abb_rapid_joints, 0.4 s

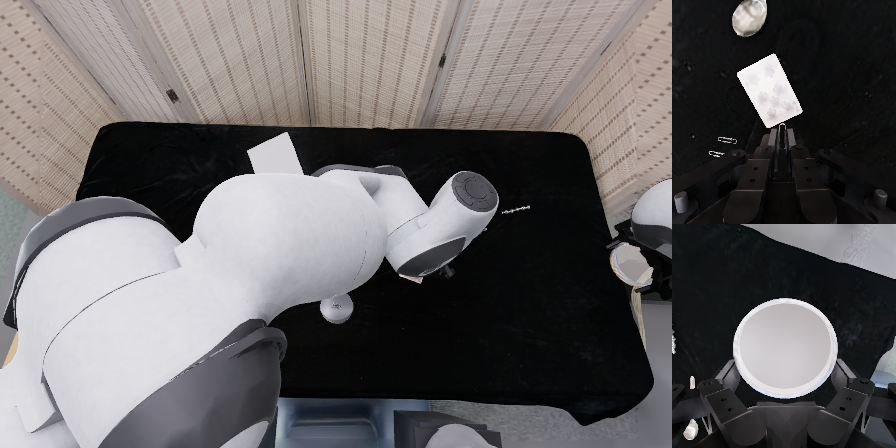R joints -15 -7 -25 -142 -5 135 -9, 358 -542 205, 0 0 -100, -95 -32 0, 81. L joints -30 24 -19 -120 14 141 -57, 385 -177 94, -1 4 -100, -71 -70 -2, 7. Camera 133 -9 861, 41 2 -91, 4 -100 -1
T_ROB_R: MoveAbsJ [-14.9,-7.0,-24.6,-141.9,-4.6,135.2,-9.2], vmax, fine, tool0;
T_ROB_R: g_MoveTo 81.2;
T_ROB_L: MoveAbsJ [-29.6,24.4,-18.9,-120.0,13.7,140.6,-57.3], vmax, fine, tool0;
T_ROB_L: g_MoveTo 7.1;

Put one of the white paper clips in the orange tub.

T_ROB_R: g_MoveTo 42.0;
T_ROB_L: MoveAbsJ [-25.7,17.1,-20.7,-130.9,9.8,145.5,-52.8], vmax, fine, tool0;
T_ROB_L: g_MoveTo 0.0;
